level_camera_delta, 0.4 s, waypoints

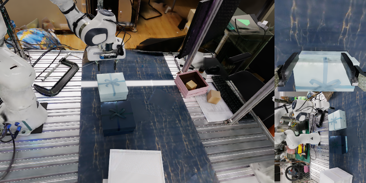R -73 676 754, 0 100 1, 96 -1 28, 81. Camera 773, 12 74 66, 99 -15 0

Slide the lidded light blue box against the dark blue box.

R514542485498503500501
